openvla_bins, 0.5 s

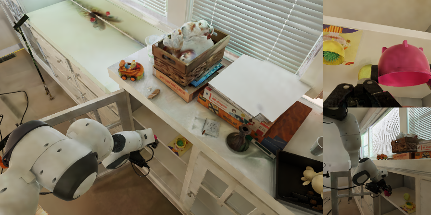R -52 163 1104, 35 7 93, -84 -41 35, 56. Camera 1081, 0 -63 -77

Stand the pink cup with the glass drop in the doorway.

147 121 170 138 134 122 46
